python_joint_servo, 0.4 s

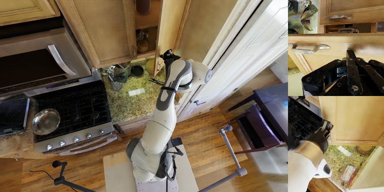R joints -68 -17 24 -104 70 111 19, 570 -210 716, 84 35 -41, 43 4 90, 0. Camera 4 59 1400, 42 -11 -90, -25 -97 0
arm.servo_j([-1.183, -0.292, 0.424, -1.819, 1.225, 1.929, 0.327])
arm.gripper.move(0.000)

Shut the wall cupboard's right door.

arm.servo_j([-1.151, -0.299, 0.571, -1.837, 1.242, 2.185, 0.406])
